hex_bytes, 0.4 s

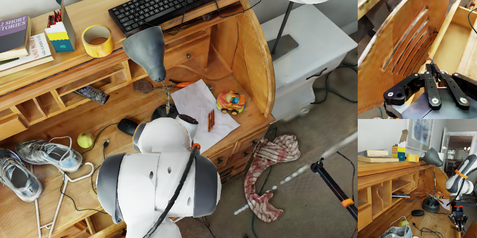R -79 1152 320, -32 82 -48, -83 1 56, 12. Camera 1311, 0 87 49, 100 0 0

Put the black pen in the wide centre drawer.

7AE7AB86DA3F89F507FFF
